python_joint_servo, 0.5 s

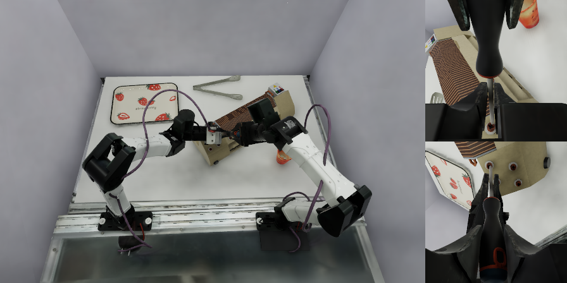R joints 32 70 73 -59 3 110, 259 -112 241, 49 25 -83, -84 -13 -53, 26. L joints -41 100 54 32 43 41, 302 -86 171, 9 -98 -16, -86 1 -51, 5. Camera -189 -6 958, 50 -3 -86, -1 -100 3
right.servo_j([0.564, 1.221, 1.269, -1.025, 0.049, 1.913])
right.gripper.move(0.026)
left.servo_j([-0.715, 1.750, 0.949, 0.562, 0.751, 0.719])
left.gripper.move(0.005)

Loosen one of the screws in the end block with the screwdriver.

right.servo_j([0.570, 1.229, 1.282, -1.028, 0.052, 1.918])
right.gripper.move(0.000)
left.servo_j([-0.709, 1.744, 0.947, 0.572, 0.767, 0.722])
left.gripper.move(0.003)
